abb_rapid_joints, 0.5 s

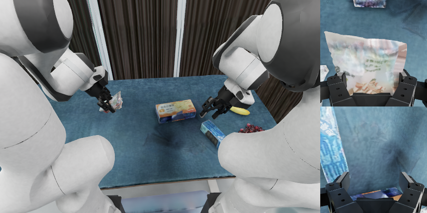R joints -29 -15 23 -158 43 126 78, 340 -202 150, -9 48 -88, -30 83 48, 72. L joints 28 -3 -20 -148 -43 135 75, 427 232 138, 4 -47 -88, -98 -19 6, 62. Camera -205 21 749, 71 -1 -70, -2 -100 0
T_ROB_R: MoveAbsJ [-29.2,-15.4,23.3,-158.1,42.9,125.6,78.3], vmax, fine, tool0;
T_ROB_R: g_MoveTo 71.6;
T_ROB_L: MoveAbsJ [27.5,-2.8,-19.9,-148.1,-43.4,135.2,75.3], vmax, fine, tool0;
T_ROB_L: g_MoveTo 62.4;

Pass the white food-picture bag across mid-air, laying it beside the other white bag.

T_ROB_R: MoveAbsJ [-29.8,-25.1,32.5,-168.1,26.6,139.8,87.4], vmax, fine, tool0;
T_ROB_L: MoveAbsJ [28.7,-0.3,-22.8,-151.0,-5.6,151.2,43.3], vmax, fine, tool0;
T_ROB_L: g_MoveTo 62.6;
